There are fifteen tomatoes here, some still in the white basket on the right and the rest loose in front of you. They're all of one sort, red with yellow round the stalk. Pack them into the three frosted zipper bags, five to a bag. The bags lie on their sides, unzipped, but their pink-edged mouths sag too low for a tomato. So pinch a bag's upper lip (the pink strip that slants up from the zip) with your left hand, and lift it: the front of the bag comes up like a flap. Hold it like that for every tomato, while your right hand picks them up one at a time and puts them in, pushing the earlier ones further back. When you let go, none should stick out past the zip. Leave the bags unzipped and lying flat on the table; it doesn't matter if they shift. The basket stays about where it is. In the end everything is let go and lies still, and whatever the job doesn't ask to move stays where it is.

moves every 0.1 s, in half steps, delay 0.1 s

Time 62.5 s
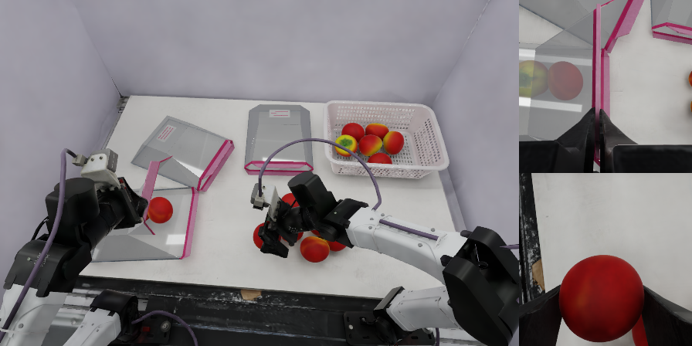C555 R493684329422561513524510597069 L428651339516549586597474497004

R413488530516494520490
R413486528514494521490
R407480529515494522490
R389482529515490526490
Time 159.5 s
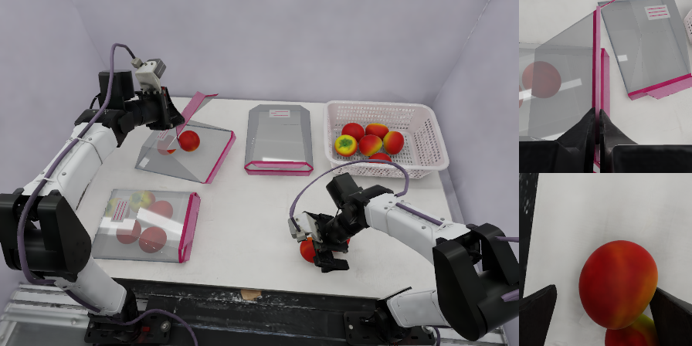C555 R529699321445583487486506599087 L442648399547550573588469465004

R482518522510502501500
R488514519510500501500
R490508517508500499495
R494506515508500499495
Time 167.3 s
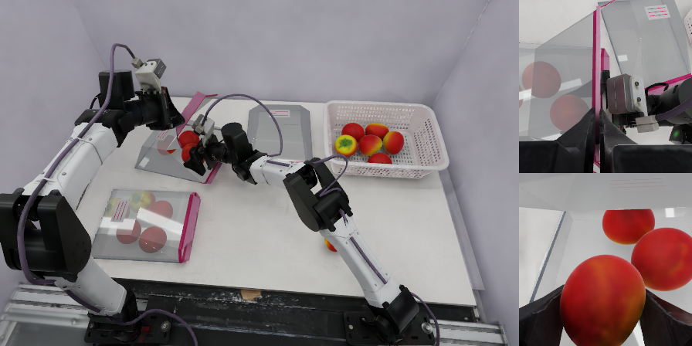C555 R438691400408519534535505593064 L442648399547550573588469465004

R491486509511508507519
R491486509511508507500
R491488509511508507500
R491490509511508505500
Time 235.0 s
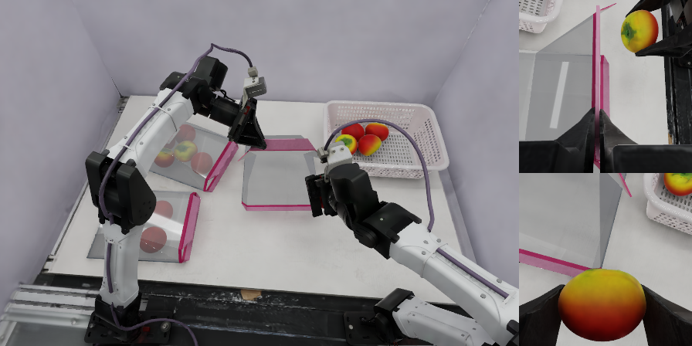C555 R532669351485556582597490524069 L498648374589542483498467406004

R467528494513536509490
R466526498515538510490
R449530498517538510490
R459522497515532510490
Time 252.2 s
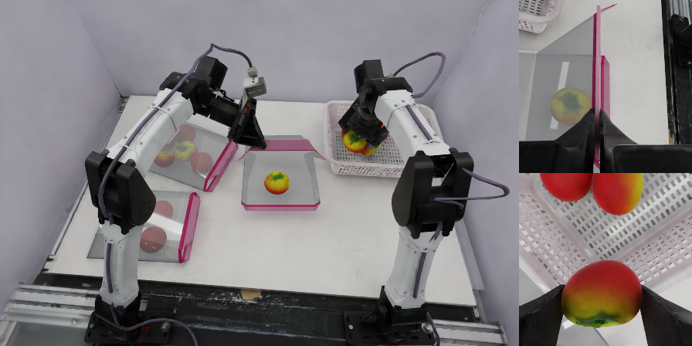C555 R564671396525588541572512432068 L498648374589542483498467406004

R512456428525482493490
R509468453520486496490
R501470452521486494490
R492468449523484493490
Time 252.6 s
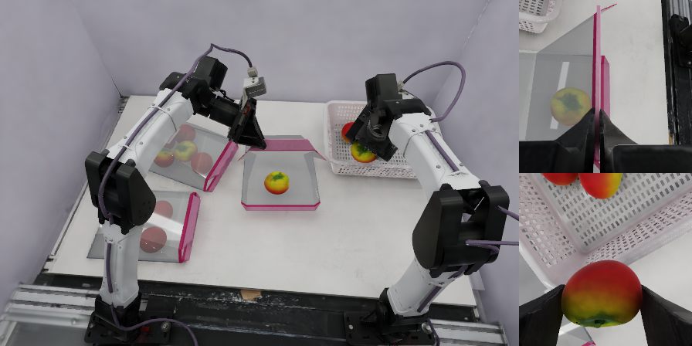C555 R566664383524582552578515440068 L498648374589542483498467406004

R486476427523480491490
R488470445519484494490
R472470453523482493490
R461480456523480491490
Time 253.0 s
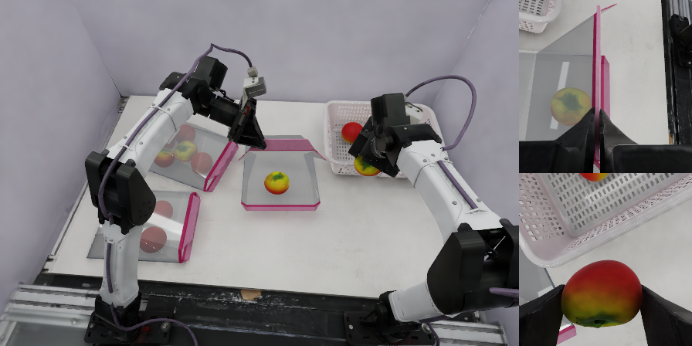C555 R566664372523579557583515446068 L498648374589542483498467406004

R451500437521478488490
R464492452519484490490
R460488466523486489490
R453494475525488489490
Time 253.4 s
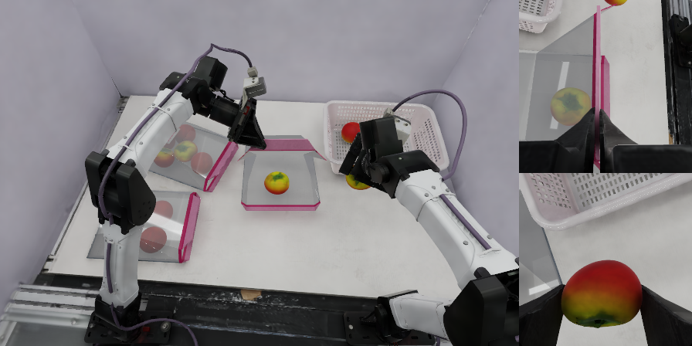C555 R558664362519573566589515458068 L498648374589542483498467406004

R436510465523484487490
R451504473519488492490
R454498481521494494490
R450500486524496495490
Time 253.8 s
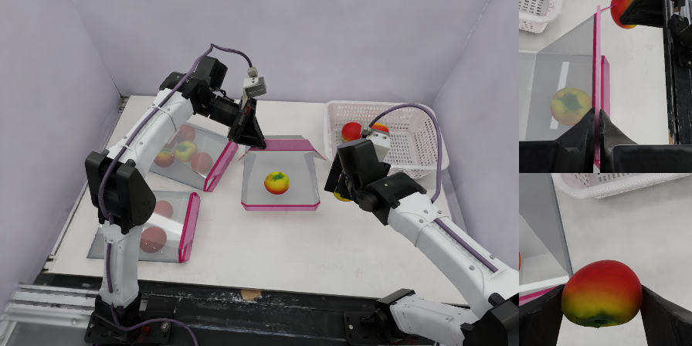C555 R548667356515568572595510470068 L498648374589542483498467406004

R433512477523492493490
R448508484520494498490
R451504492522498500490
R447502496524500499490
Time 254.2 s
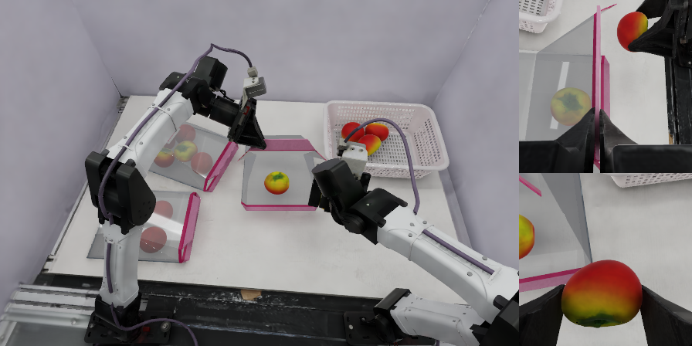C555 R538670351512563577598506480068 L498648374589542483498467406004

R430512490524496497490
R443512492518498500490
R447518498516500498490
R444516502518502500490
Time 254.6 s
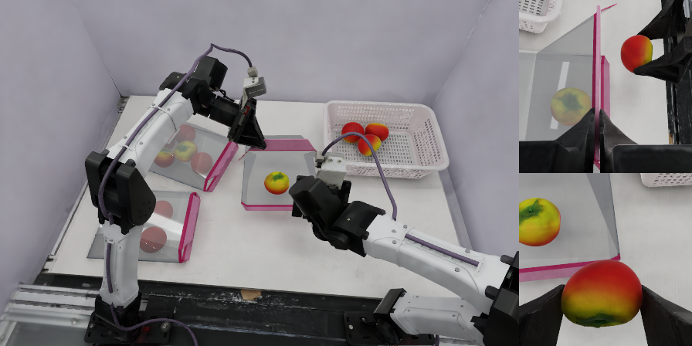C555 R528673348508558581599504488068 L498648374589542484498467406004

R427522498520498498490
R441520497516498500490
R445518508518500500490
R444516520522500501490
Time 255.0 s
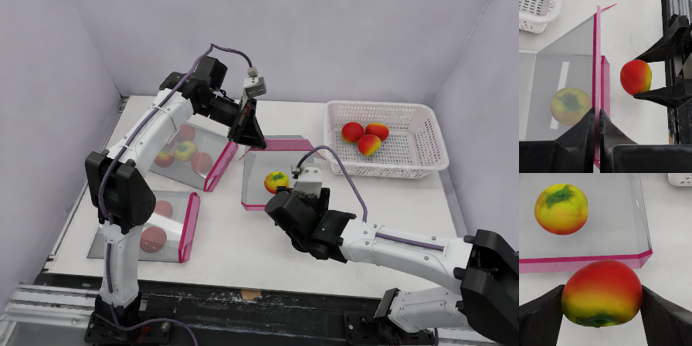C555 R517677347505553585600500494068 L498648374589542484498467406004

R432522524524498499490
R439522545528496501490
R456514569532498502490
R475500565531500505490
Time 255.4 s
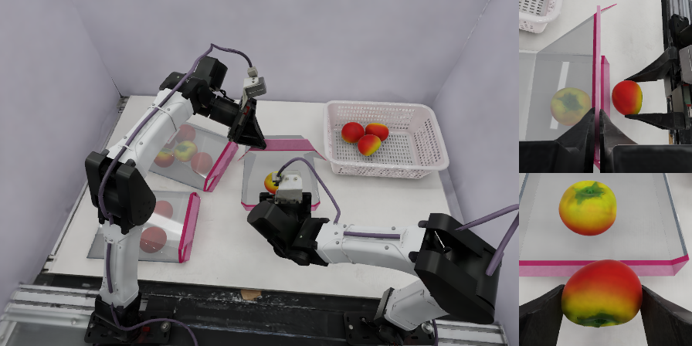C555 R509683349504548588600497497068 L498648374589542484498467406004

R488492576531502505490
R497488583533504506490 L502498496
R503494596533504506490 L501496492
R507504596532502502490 L501496492496502496497
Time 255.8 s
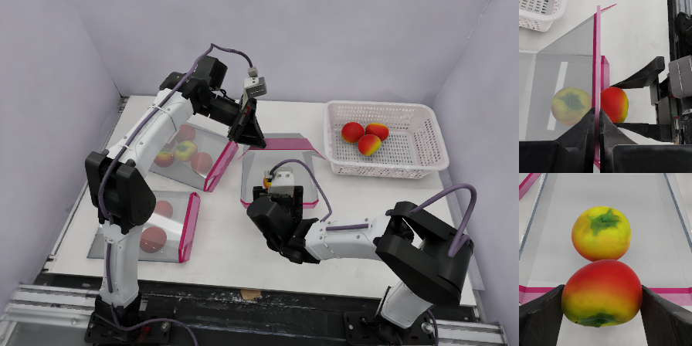C555 R505685360502535594600498498068 L498648375589543485499469405004

R505500566524500501490 L501496492
R502500556522496501490 L501496492
R497498549518494502490 L501496492
R496500553519494504490 L501496492
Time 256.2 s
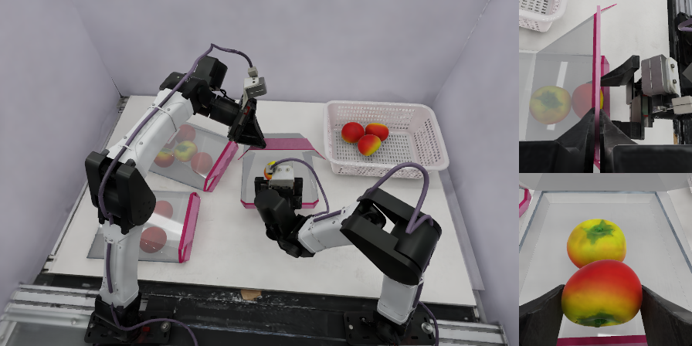C555 R506687371505524597600497495068 L498648375589543485499469405004

R497498541515496504490 L501496492
R492494535513494505490 L501494494
R490492533511494505490 L501494494
R490492535511494505490 L499494494
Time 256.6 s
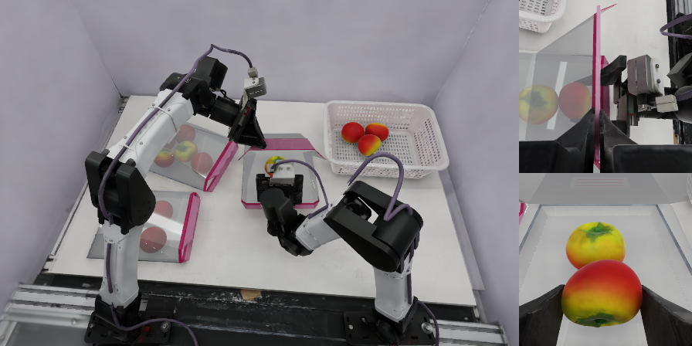C555 R507689376505518598600497495068 L498649375589542485499469405004

R489492531509494505490 L499496494
R489492529506494503490 L499496494
R489492527504494504490 L500496496
R489492523502494504490 L500496496
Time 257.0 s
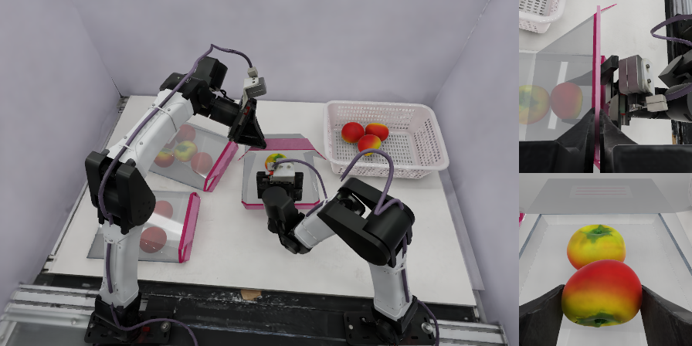C555 R507689379505515599600498495068 L498648375589542485498468405004

R490490517502494504490 L500496496
R489490507502494504520 L500496496
R490490501502496504520
R490490501502496504519
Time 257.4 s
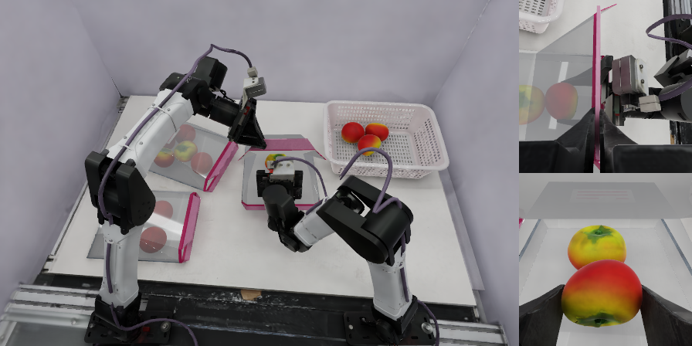C555 R507689380505515599600497496077 L498648374590541484498467405004

R490490501503496506500
R494490503503496506500 L500502504
R494490503502496504500 L501502506
R494490503503496506500 L501502506
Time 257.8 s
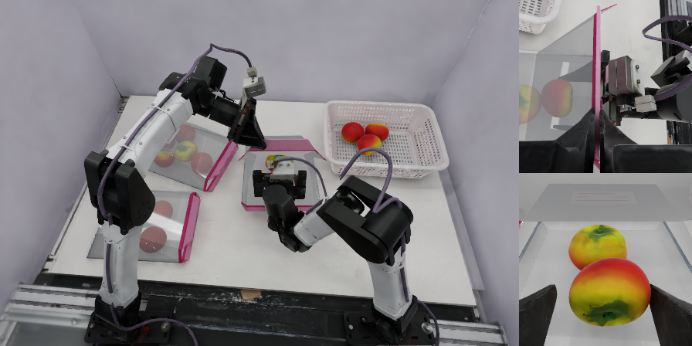C555 R507689380505515599600497496087 L498648373590541483498466406004

R494490503503496506500 L500502504
R494490503502496504500 L500502504
R494490503 L500502504
R494492501 L500502504
R496492500 L500502504
R498492500 L500502504
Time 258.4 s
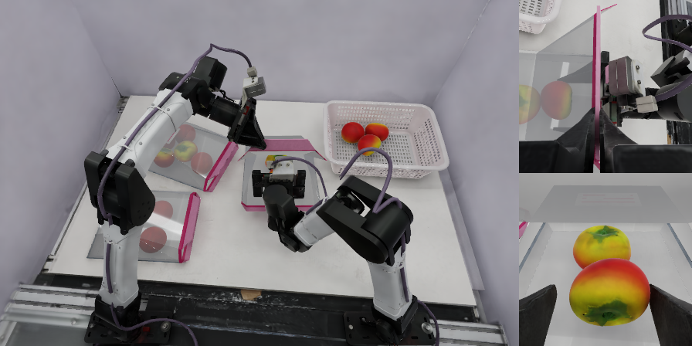C555 R506689380503515599600498498087 L498648373590541483498466406004

R500494500 L500502504
R502494500 L500502504
R502494500 L500502504
R502494500 L500502504
R500496500 L500502504
L500502504
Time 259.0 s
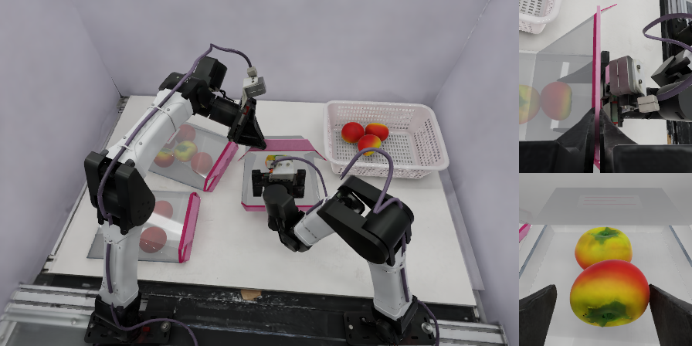C555 R506688380502514599600499498087 L498648373590541483498466406004

L500502504
L500502504
R502492480492502501500 L500502504
R501482460486502502500 L500502504
R503472435476502501500 L500502504
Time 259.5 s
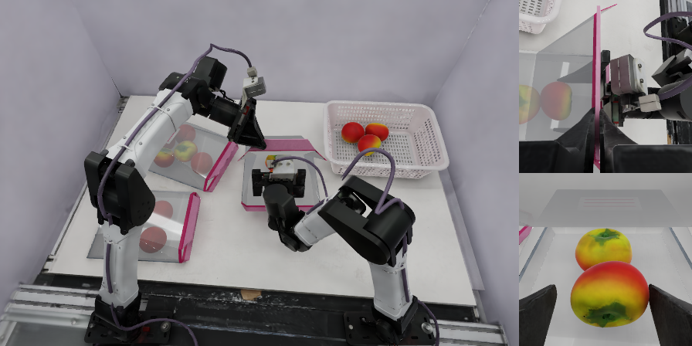C555 R506688380502514599600499498087 L498648373590541483498466406004

R500472415470502499500 L500502504
R504490407461504494500 L500502504
R519508403456506489500 L500502504
R530516406452506485500 L500502504
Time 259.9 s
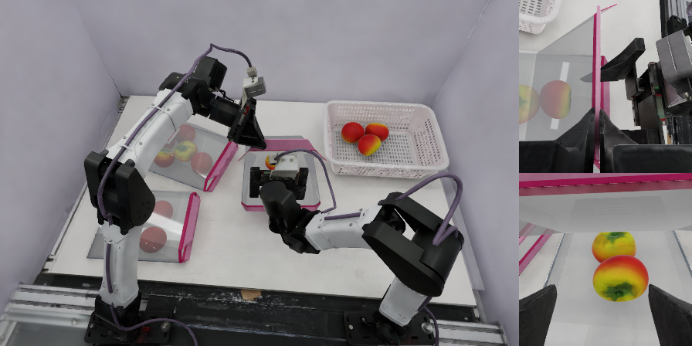C555 R504676371498520598600506501087 L498648373590541483498466406004

R534504408454508485500 L500502504
R529504432466508488500
R548504442471508489500
R571512448470506487500
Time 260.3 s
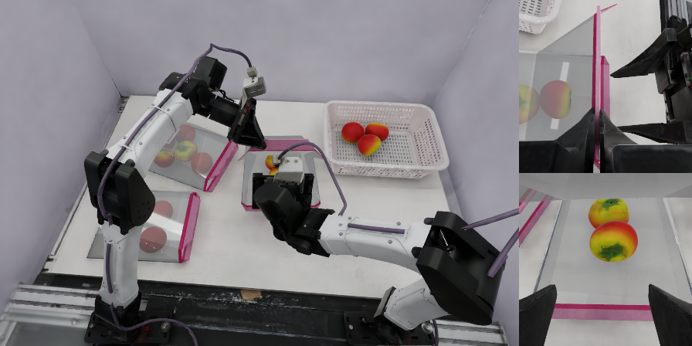C555 R506672358498538593600505500087 L498648373590541483498466406004

R585506448470506487500
R594504459475504491500
R606516474477504489500
R613532481476502487500
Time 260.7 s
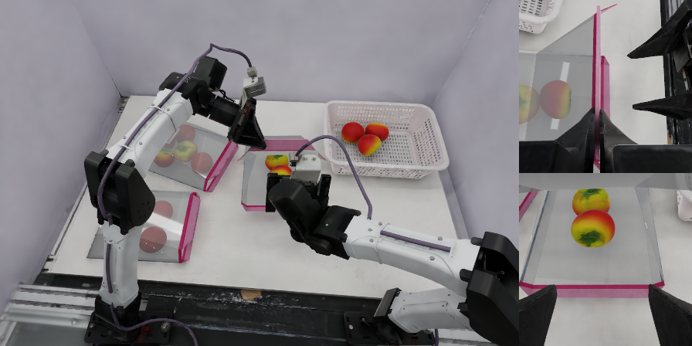C555 R514668353499544590600506499087 L498648373590541483498467406004

R581538483478498484500
R571530490480494484500
R570524498480492484500
R587524504478494484500
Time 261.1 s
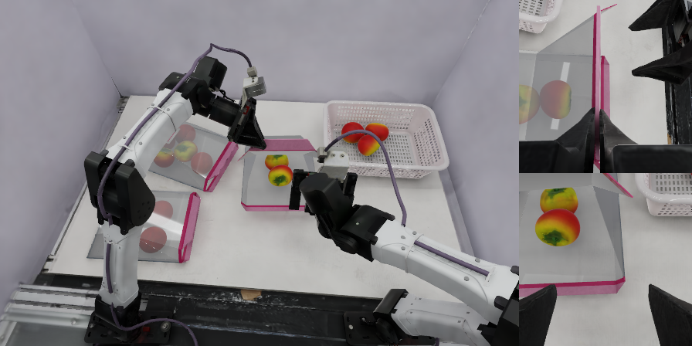C555 R529667353501548588600506495087 L498648373590541484498467406004

R571522502480496486500
R559520505481492488500
R556520514479488488500
R569514524477490491500
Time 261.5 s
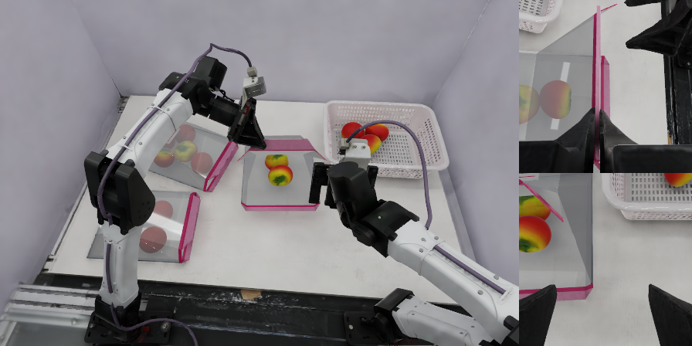C555 R540666355503551586600504493087 L498648374590541484498467406004

R553508520481492492500
R538492530485488496500
R533486543485486496500
R549486555483490496500
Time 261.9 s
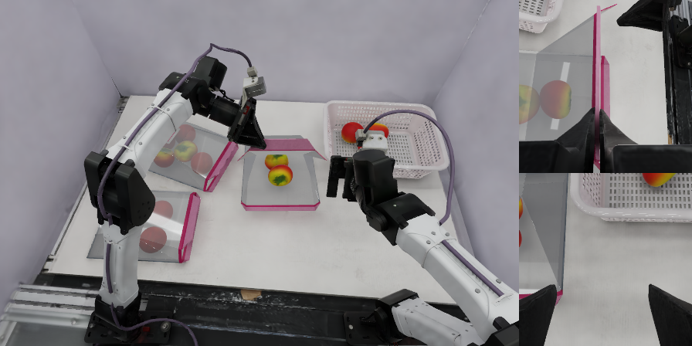C555 R551666359504556583600502494087 L498648374590541484498467406004

R539492544486492498500
R531498545486490498500
R530504551484488500500
R544502567484490500500
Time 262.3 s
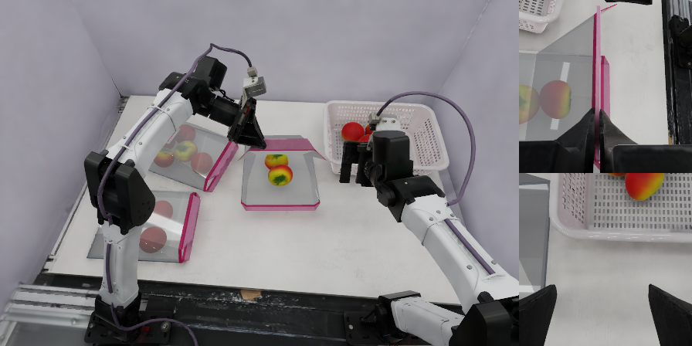C555 R559664367505559580600501494087 L498648374590542484498467406004

R536504552486494500500
R530512551488492499500
R526520555488490499500
R538526572486492500500
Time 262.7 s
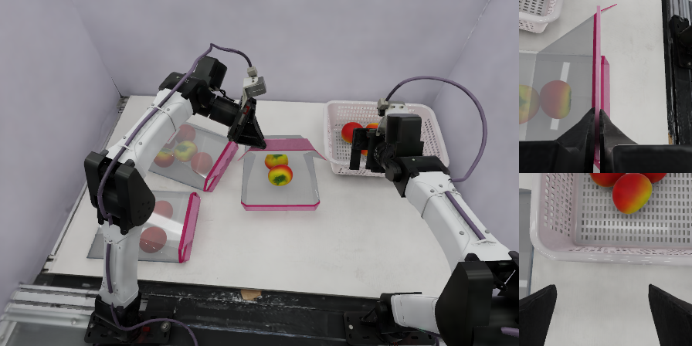C555 R566664375504563578600500494087 L498648374590542484498467406004

R533524559488496499500
R529528559490494501500
R525530562492494501500
R533536579492496501500
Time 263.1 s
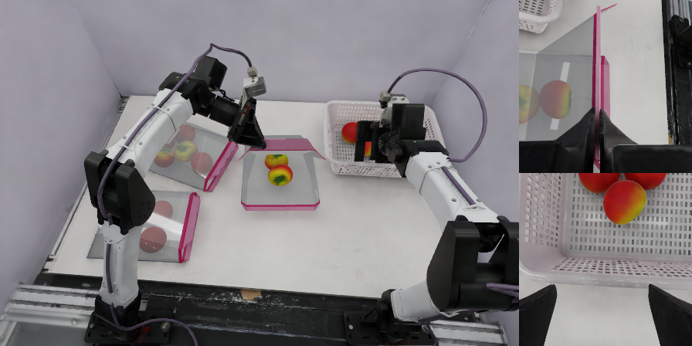C555 R571668383503567574600500495087 L498648374590542484498467406004

R530532565494498501500
R523534562496496500500
R519528558498496500500
R522526566
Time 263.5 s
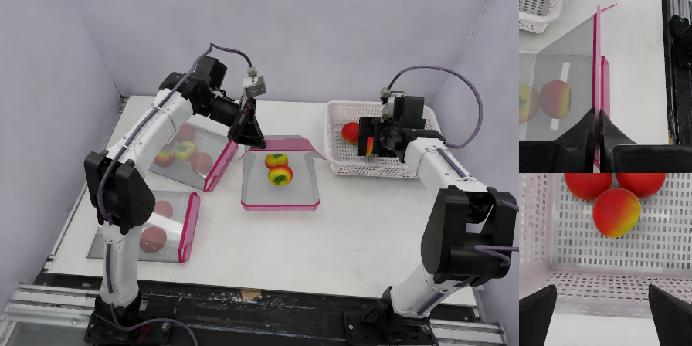C555 R575674391503571571600500496087 L498648374590542484498467406004

R523530562498496500500
R520530548
R515522543
R512518537
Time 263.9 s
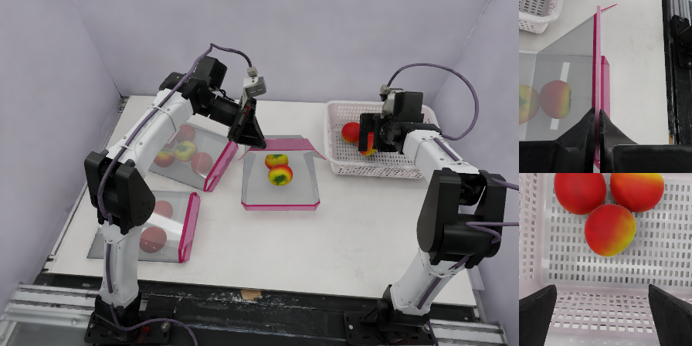C555 R578678397503572570600500496087 L498648374590542484498467406004

R510514535
R510516535
R510516533500500500500
R510518533
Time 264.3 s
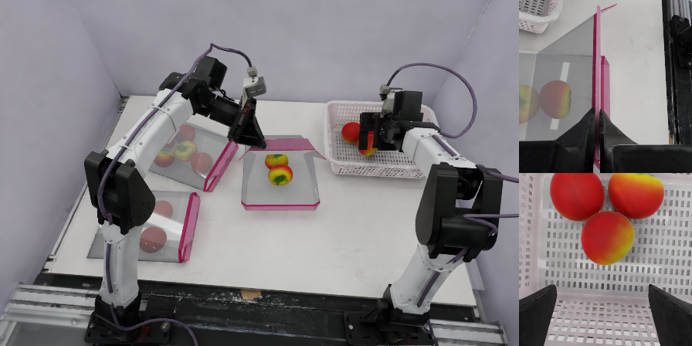C555 R579679400502571570600500497087 L498648374590542484498467406004

R512516531
R511514527
R508510521
R508508519
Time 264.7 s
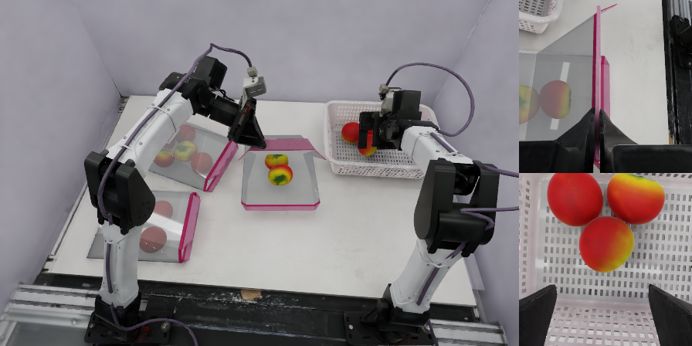C555 R579681402503572570600500497087 L498648374590542484498467406004

R508506517
R508506517
R508506517
R506508515
R503506508
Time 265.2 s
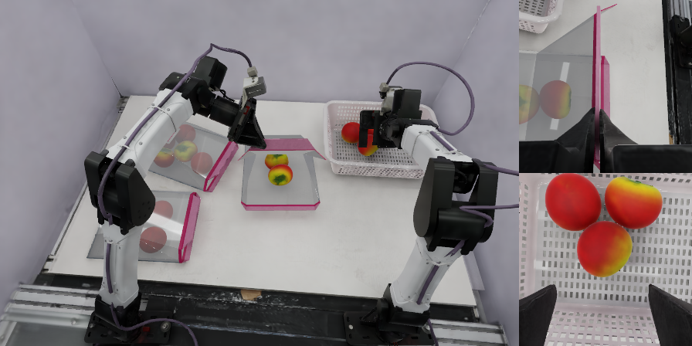C555 R580681403503571570600499496087 L498648374590542484498467406004

R500504502
hold
hold
hold
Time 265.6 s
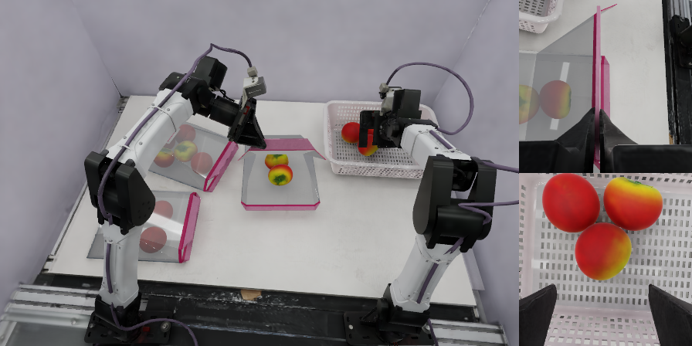C555 R581682404503572570600500497087 L498648374590542484498467406004

R499508506
R499522512
R501544524
R500562532
R500572538
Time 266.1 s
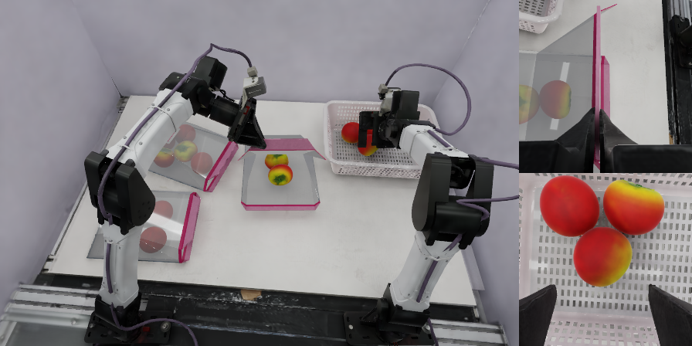C555 R581685406502572570600500497087 L498648374590542484498467406004

R499570540
R498552538
R498538534
R497524528
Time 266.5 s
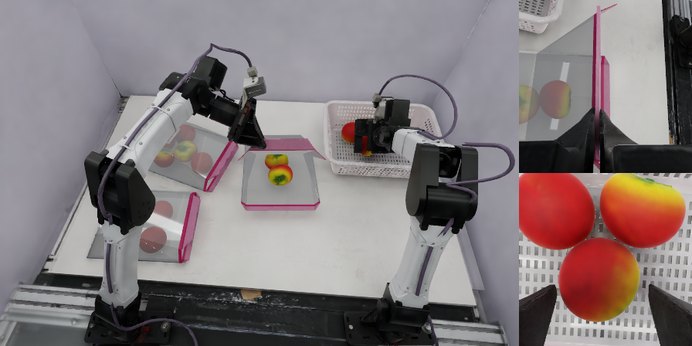C555 R581698410502573568600500497087 L498648374590542484498467406004

R495520525
R494516519
R493516513
R493510509500500500495
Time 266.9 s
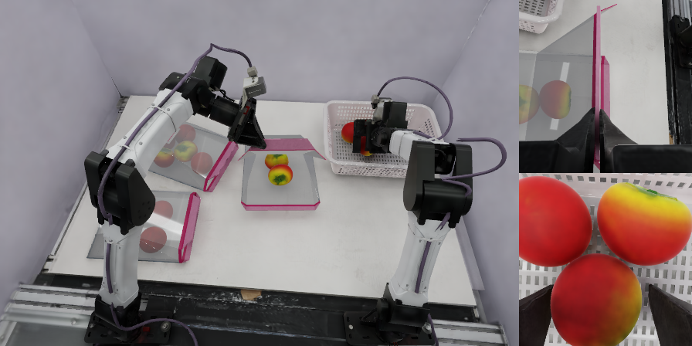C555 R582701414502572570600500497087 L498648374590542484498467406004

R493506505500500500495
R494502503500500500460
R494502501498500500460
R494500499498500500463
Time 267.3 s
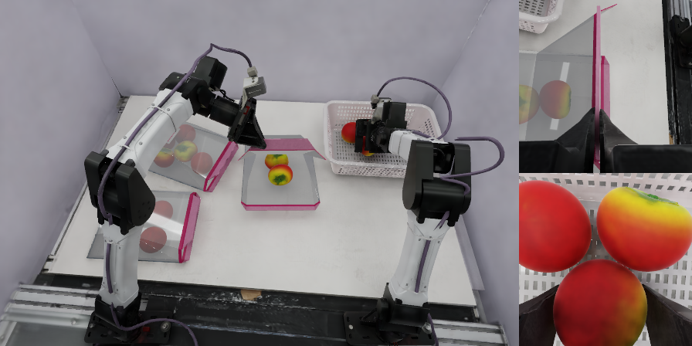C555 R582701415502571570600500497070 L498648374590542484498467406004

R492498497498500500469
R493474495498500500470
R495452494498500500470
R495406493
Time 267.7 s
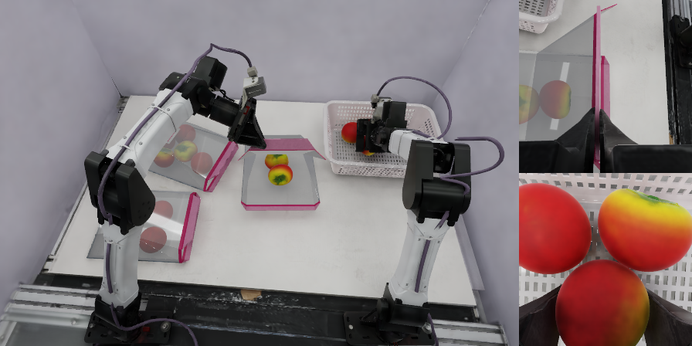C555 R582701415502571570600500497066 L498648374590542484498467406004

R495362493
R488330483504500500490
R490354479
R484358468506500499490
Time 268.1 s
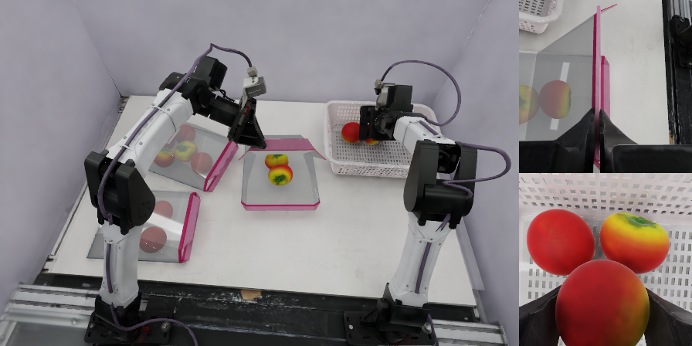C555 R582686417502571571600500497066 L498648374590542484498467406004

R480390462500500502490
R477408458498502502490
R478430464
R479448470
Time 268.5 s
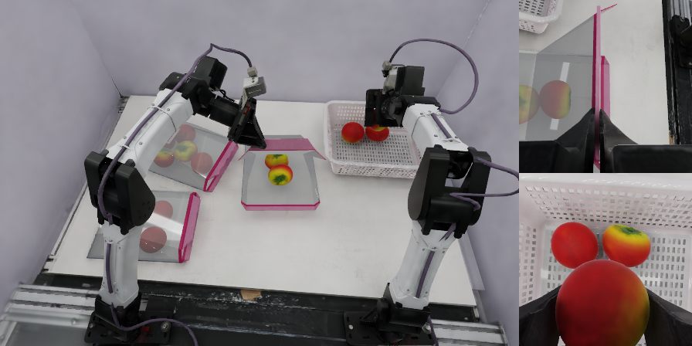C555 R582673416502569573600500497066 L498648374590542484498467406004

R481462478
R486470483
R486470483
R486468485
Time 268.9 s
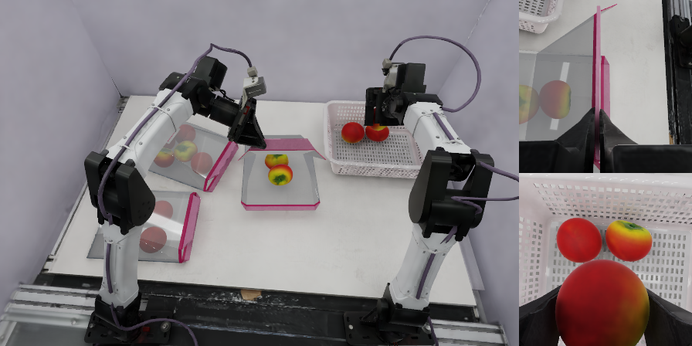C555 R581670413502569572600500498066 L498648374590542484498467406004

R489468489
R493474493
R500486496
R504502500
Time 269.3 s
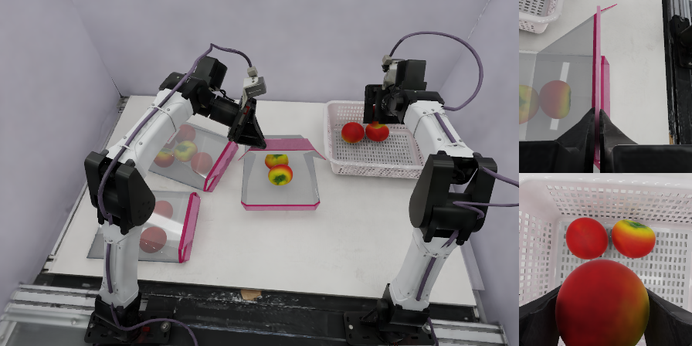C555 R578666412501568573600501498066 L498648374590542484498467406004

R504510500
R504510502
R502510502
R502510502
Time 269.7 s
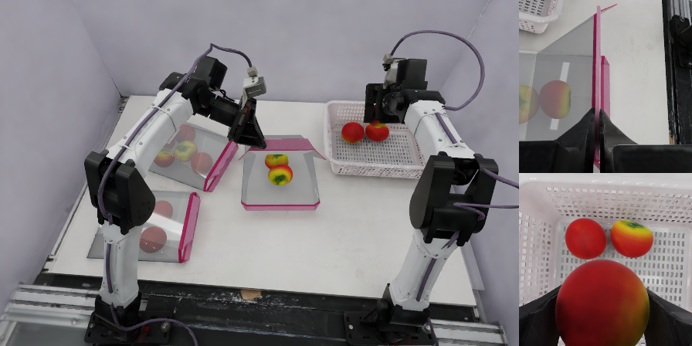C555 R579665412502568573600501496066 L498648374590542484498467406004

R502510502
R502508502
R502508502
R502508502
R502508502
R500504478500498500490
R497498454502498500490
R492494426504498500490
R488476409510498499490
R486452411518498498490
R491450441520498498490
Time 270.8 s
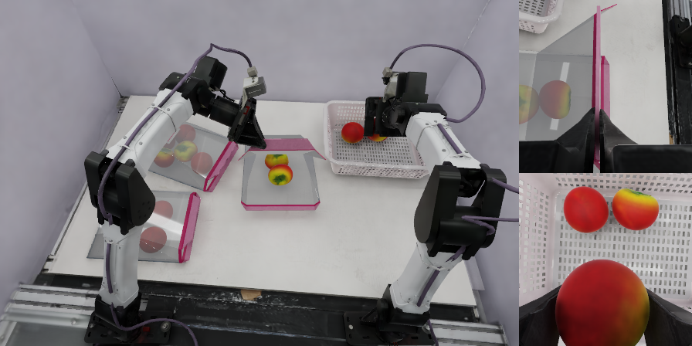C555 R578668400502571571600501496066 L498648374590542484498467406004

R486462443518498498490
R479482438514498500490
R471498419510498501490
R472492431508498501490
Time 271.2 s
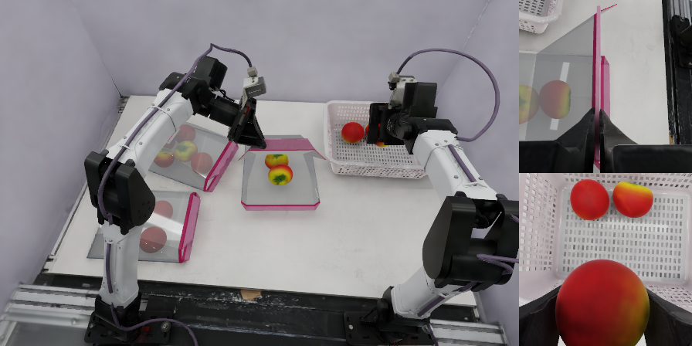C555 R576662390502566575600500497066 L498648374590542484498467406004

R465484440514500500490
R461490440514502500490
R453508423510502501490
R463506438508502501490
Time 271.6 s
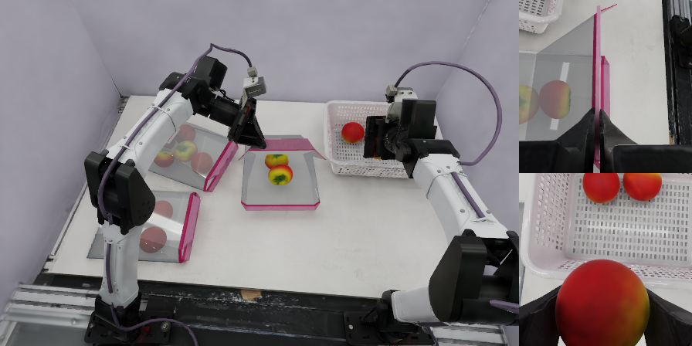C555 R571660381502563578600500498066 L498648374590542484498467406004

R462504446512504501490
R456512449512506501490
R442526436510504501490
R454518449508504501490
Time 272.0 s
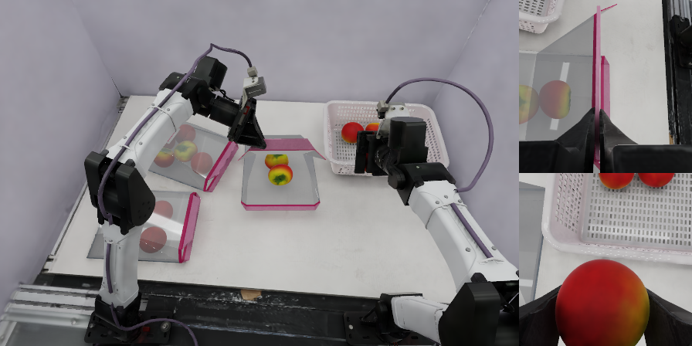C555 R562661369500560580600500500066 L498648374590542484498467406004

R457514459510508501490
R456520463510510501490
R440534454510508501490
R455532461508510501490
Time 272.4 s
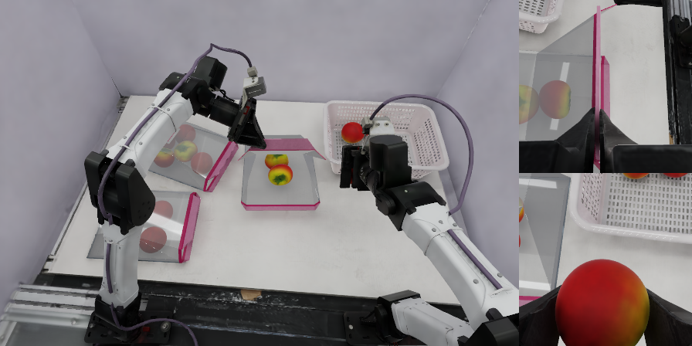C555 R553663362499557582600500502066 L498648374590542484498467406004

R458526467510512501490
R459524472512514501490
R444532464512512501490
R458530471510512501490
